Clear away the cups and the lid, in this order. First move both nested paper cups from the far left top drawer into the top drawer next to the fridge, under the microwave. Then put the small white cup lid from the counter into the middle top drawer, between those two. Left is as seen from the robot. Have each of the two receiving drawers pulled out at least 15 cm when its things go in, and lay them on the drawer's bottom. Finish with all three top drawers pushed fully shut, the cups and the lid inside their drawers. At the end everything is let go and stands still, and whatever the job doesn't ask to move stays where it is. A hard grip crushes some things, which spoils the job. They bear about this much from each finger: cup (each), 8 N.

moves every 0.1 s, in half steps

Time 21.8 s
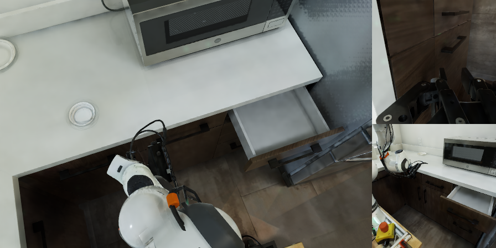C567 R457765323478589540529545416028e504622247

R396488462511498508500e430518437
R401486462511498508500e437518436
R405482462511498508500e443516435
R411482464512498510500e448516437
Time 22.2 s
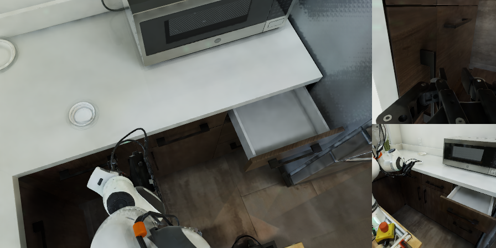C567 R444762316474587543530549418028e497623238

R418480464512498510500e455516440
R426482467509498509500e461516444
R435484471509498509500e467516450
R442484476508498507500e470514457
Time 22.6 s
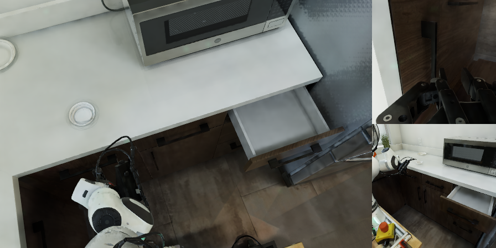C567 R432758308469583546529554421028e492623228

R452488482506498508500e475514466
R460492489506500506500e479514473
R471496497505500504500e481514481
R480500501e483514489
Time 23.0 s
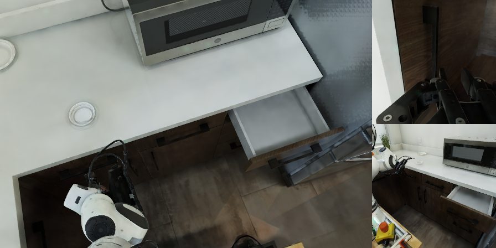C567 R427756305467582547529556423028e491623224

R487502505
R489504506
R489506506
R489506506
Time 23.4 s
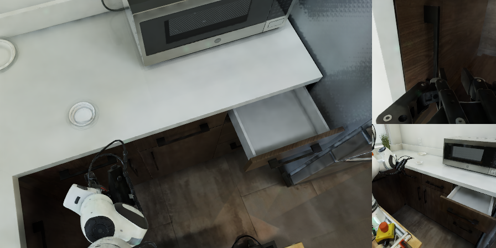C567 R427756306467582547529556423028e490623224

R488506504
R492504502
R496502502
hold
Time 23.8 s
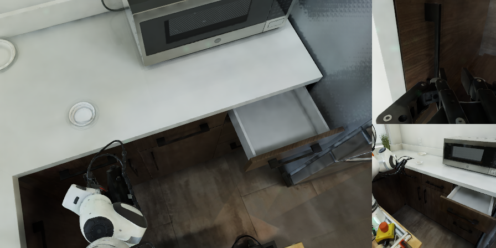C567 R425757306467581548528557423028e489625223

hold
hold
hold
hold
R491516516
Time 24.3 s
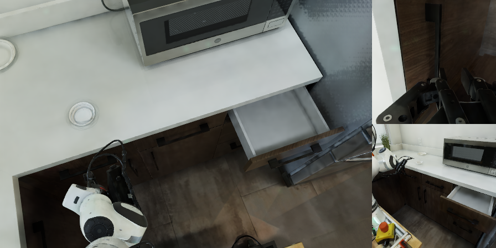C567 R425757307467581548528557423028e488626224

R482534534
R473552555
R468568567
R464578569
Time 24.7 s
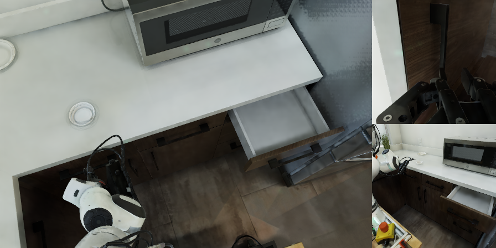C567 R423762313467581548529557423028e485630229

R458584565
R456586557
R454588554
R458580545
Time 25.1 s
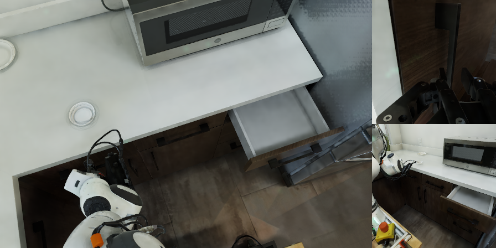C567 R419772321467581549529557423028e480641236

R463570538
R472548524
R480528513
R485514506
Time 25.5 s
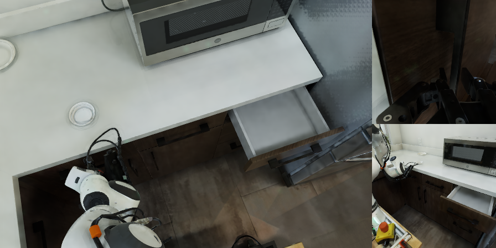C567 R416779325467581549529558424028e477648240

R489508501
R493506499497500504472
R495506498496500502472
R497506499496500502475
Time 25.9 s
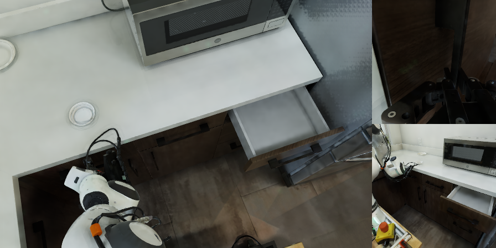C567 R415779325467581548529558423015e477648241

R498502501498500501485
R501498502498500501485
R501498502498500501485
hold
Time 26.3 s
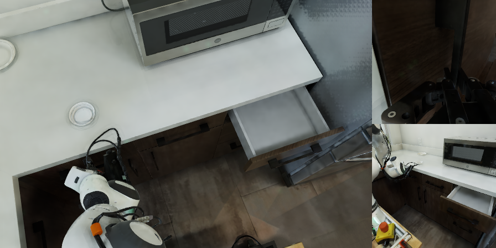C567 R415779325466581548529558423015e477648241

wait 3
R508498485
R513498468496502500490
R522498443493502499490
R533498417492502498490
R540498393491502496490
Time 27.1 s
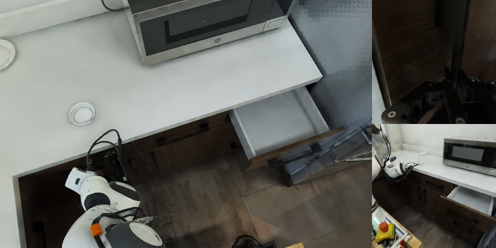C567 R415779324466581548529557423015e477648240

R547498375490502494490
R550498367490502494490
R550498365490502494490
R550498365490502494490
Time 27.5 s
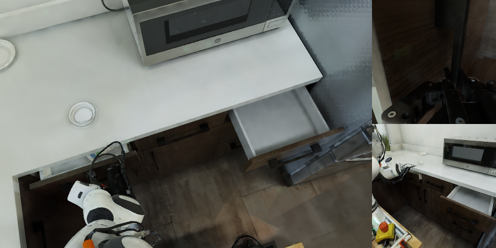C567 R420780310467582546529555422015e477644233

R550498367490504494490
R549498370490504494490
R549498370490502494490
R548498373490502494490
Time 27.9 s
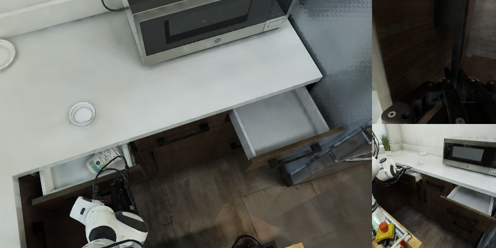C567 R425780297469584544529553420015e477640225

R548498373490502494490
R548498373492502493490
R547498375492502493490
R539496398493502495490
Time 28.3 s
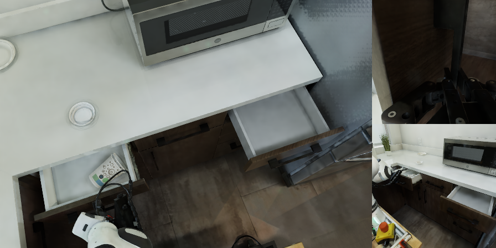C567 R430780284470586542529550419014e478637217

R536496406493500495490
R533496417493500495490
R529496423493500495490
R527496431494502497490
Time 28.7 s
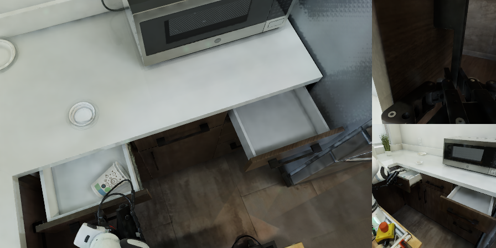C567 R432780276471587541530548418014e479635212

R524496435495502496490
R524496439495502496490
R522496443495502496490
R521496446495500496490
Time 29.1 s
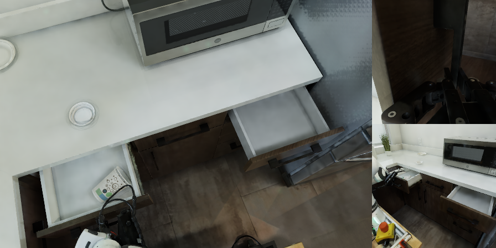C567 R434780272472587540530548418014e479634209

R520496449494500497490
R520496449494500497490
R519496451
R519496454
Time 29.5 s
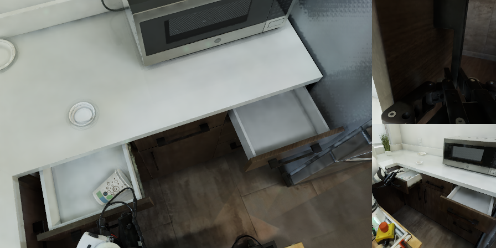C567 R435780270472587540530547417014e480634208

R516496458
R516496462
R515494465
R515494465
R515494465
R515494465
R515494465
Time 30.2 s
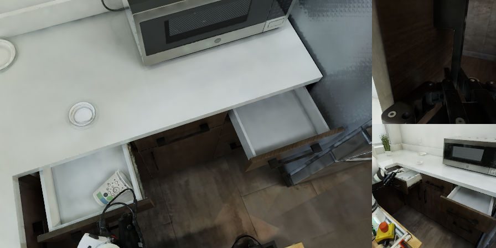C567 R435780269472588540530547417014e480634208

R513494466496502497514
R513494466496502497512
R513494466496502497512
R517494473
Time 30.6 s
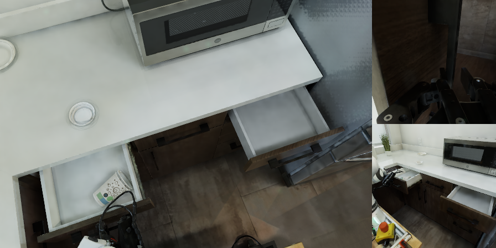C567 R435781267472588539531547417027e480634206

R518492483
R516494487
R514496493
R510498497
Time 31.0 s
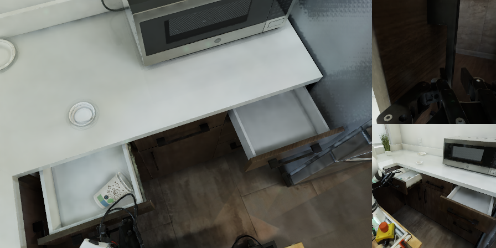C567 R436780265473588538530546416027e481632205

R508500502
R506502503
R505502504
R511480494
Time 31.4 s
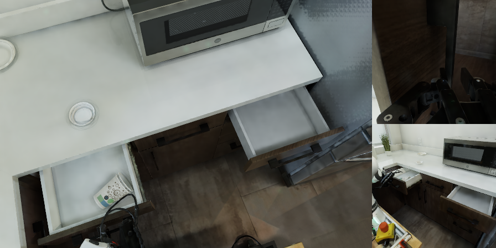C567 R436780264473588538529545416027e482632205

R518458486
R517432484492498493500
R512412484483498489500
R504398495471500484500
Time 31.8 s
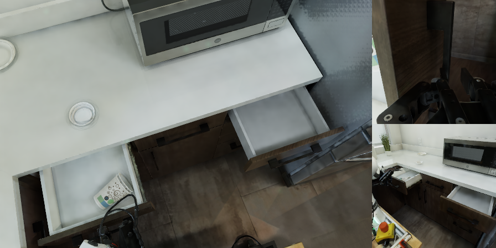C567 R440774262479591535532540414027e490624205

R497386506464500483500
R490384519460500480500
R482386530459498479500
R471400547464494474540
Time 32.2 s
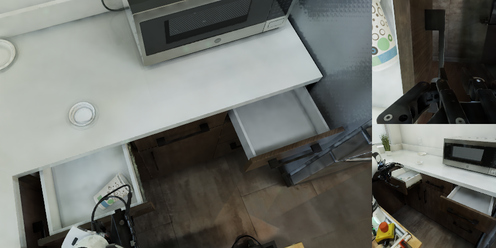C567 R442761260493599512534514407028e508610213

R463416567471492470540
R457442590482486466540
R453466608491484462540
R451490617496480459540
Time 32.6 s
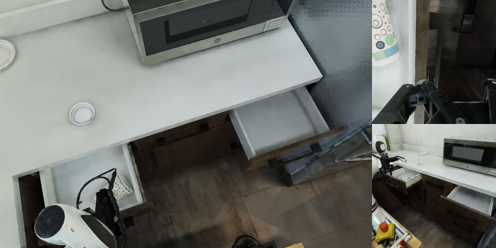C567 R440751263506600496540493409057e512608218

R447508623499478455531
R444520625502476452522
R443528628501476450512
R441530628501476450500
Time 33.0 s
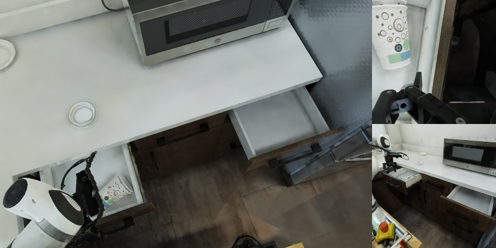C567 R436748274531595489548475416089e496618219

R442530630501476450500
R452530609505482463500
R460538605507482467500
R471542595507484471500
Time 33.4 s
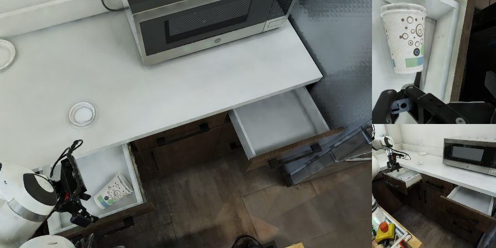C567 R432750283547587488549462422088e482632224

R475542590508484473500
R477538585509488479500
R483540575510490485500
R486540564512492489500
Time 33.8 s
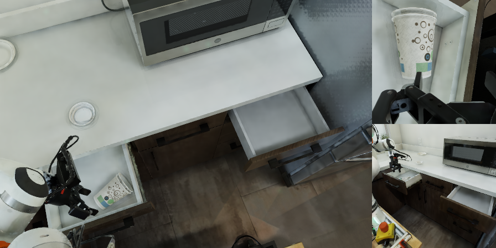C567 R431752287554583488550457425088e477641227

R492538557511494492500
R496538552512494493500
R497538549512496493500
R497538549512496493500
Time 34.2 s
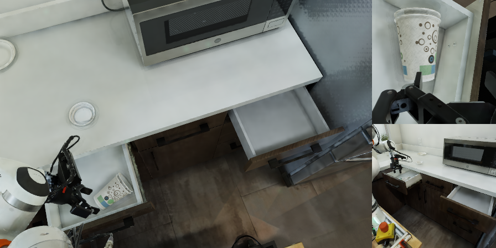C567 R432755288556582488549456425088e476644228

R495536550513496495500
R492530549513496495500
R491526548512496496500
R490524549512496498500
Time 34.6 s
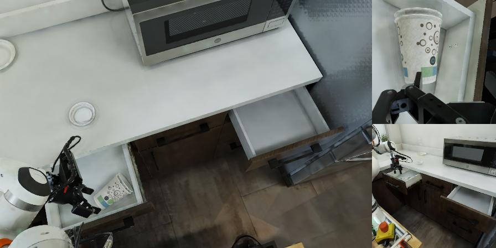C567 R432757289557582488549455425088e475645229

R491522548512496498500
R490522546512496498500
R490522541512496498500
R488520529509498500500
